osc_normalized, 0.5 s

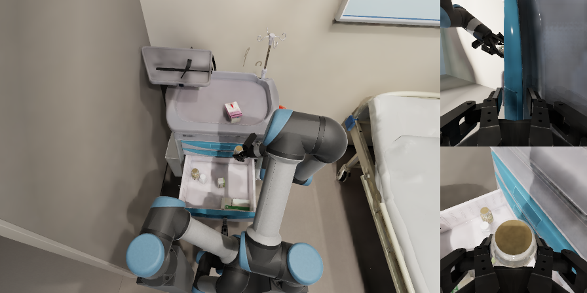R 576 -65 -49, 35 60 -72, 86 -50 0, 48. L 282 -17 -307, 82 -1 57, 57 0 -82, 34. Camera -119 31 1008, 57 0 -82, 4 -100 3

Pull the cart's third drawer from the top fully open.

[0.000, 0.000, 0.000, 0.000, 0.000, 0.000, 0.80, -0.027, -0.002, 0.001, 0.000, 0.000, 0.000, 0.20]
